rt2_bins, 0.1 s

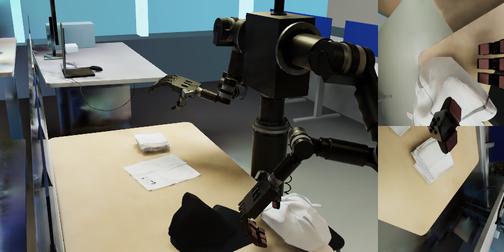R 351 -474 256, 93 2 -37, 1 -100 -1, 117, tips -37 84 167, 68 210 227, 65 238 202, 65 257 170. L 280 512 105, -32 -73 -60, -38 -48 79, 85, tips -28 -95 162, -1 -184 190, -6 -208 165, -7 -226 135. Camera 1034 1673 948, -32 -88 -34, -94 34 0

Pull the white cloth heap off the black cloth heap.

0 128 128 128 128 128 128 0 128 128 128 128 128 128 128 128 128 128 128 128 129 128 128 128 128 128 77 128 128 128 128 128 128 128 128 128 128 128 128
